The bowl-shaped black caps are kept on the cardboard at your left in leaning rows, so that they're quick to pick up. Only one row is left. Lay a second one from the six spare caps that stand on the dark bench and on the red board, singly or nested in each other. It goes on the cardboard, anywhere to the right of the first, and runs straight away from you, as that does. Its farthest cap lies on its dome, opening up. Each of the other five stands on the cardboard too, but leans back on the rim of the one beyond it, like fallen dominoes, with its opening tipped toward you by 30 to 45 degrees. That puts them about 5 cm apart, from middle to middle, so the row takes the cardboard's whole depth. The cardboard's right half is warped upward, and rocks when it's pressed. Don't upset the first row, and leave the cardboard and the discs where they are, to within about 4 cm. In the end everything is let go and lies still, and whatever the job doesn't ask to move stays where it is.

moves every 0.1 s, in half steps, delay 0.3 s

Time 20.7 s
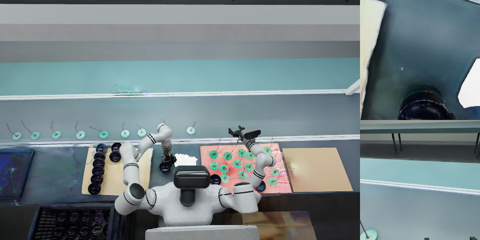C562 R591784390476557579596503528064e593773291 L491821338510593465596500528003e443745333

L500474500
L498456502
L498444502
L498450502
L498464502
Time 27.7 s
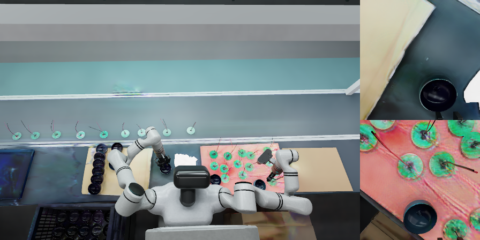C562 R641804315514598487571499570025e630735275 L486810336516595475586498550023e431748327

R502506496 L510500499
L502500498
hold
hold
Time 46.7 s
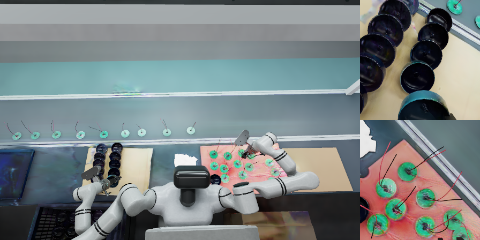C562 R602788349500599515564488576024e633712295 L413805314517592537587469539001e412726234

hold
L496514504
L491528509
L486546515500498502499
L484558521
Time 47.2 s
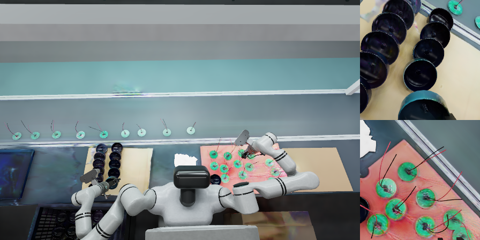C562 R602788349500599515564488576024e633712295 L413806312517591538586468539001e415727232

L490548519
L494534518
L496522516
L498514516
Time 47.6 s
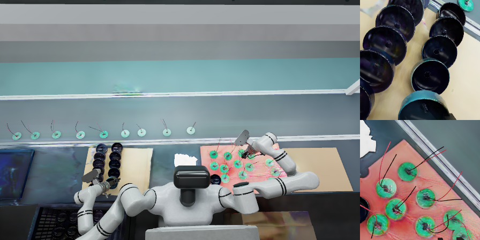C562 R602788349500599515564488576024e633712295 L410816315516591538586469541001e414732234

L500506516
L501502514
L499500514
L499502514
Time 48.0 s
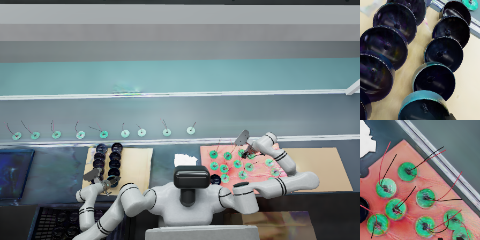C562 R602788349500599515564488576024e633712295 L409820318516591538586469540001e413736237

L499502506
hold
hold
hold
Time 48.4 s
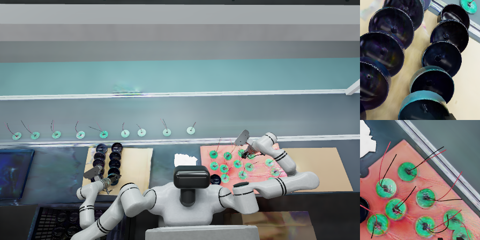C562 R602788349500599515564488576024e633712295 L409820320516591538586468540001e412737239

L499502494502500500499
L499500490504500500499
L501502490506498501499
L500502496506498501499
L502500498
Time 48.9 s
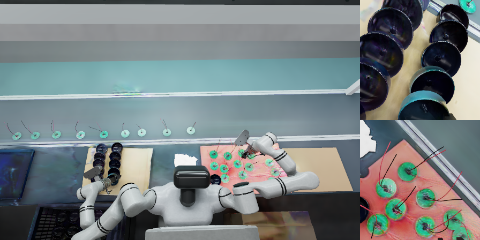C562 R602788349500599515564488576024e633712295 L409820320516591539586468539001e412737238

hold
hold
hold
hold
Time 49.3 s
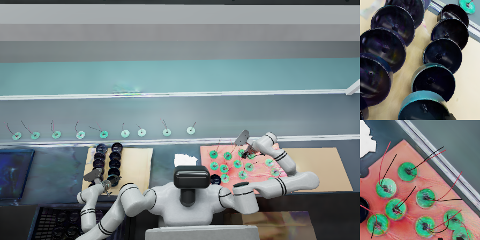C562 R602788349500599515564488576024e633712295 L410820319515590541586468539001e415737236

hold
hold
L500500500500500500514
L500500500500500500507
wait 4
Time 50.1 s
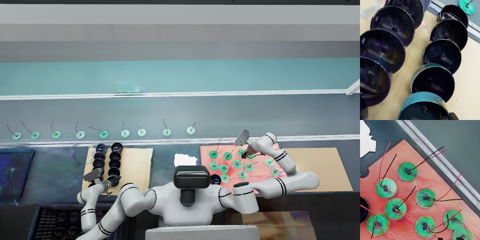C562 R602788349500599515564488576024e633712295 L410820319515590542586467539008e415737236

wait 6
L500500500500500500518
L500500500500500500518
L500500500500500500512
hold
